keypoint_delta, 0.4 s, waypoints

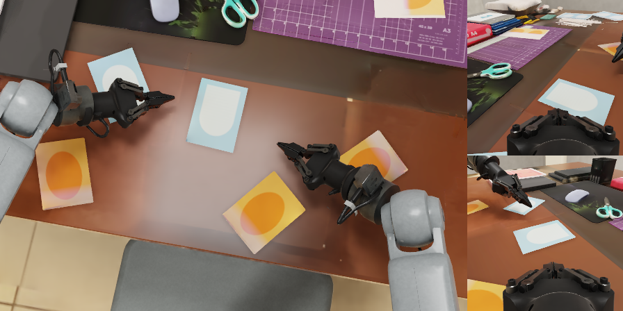R 91 1256 314, -68 51 52, 61 0 80, 4. L -123 1252 409, 83 50 26, 29 1 -96, 3. Camera 1301, 0 97 23, 100 0 0

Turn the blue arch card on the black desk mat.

R457521523491495488482495483 L520520529503499487508499480
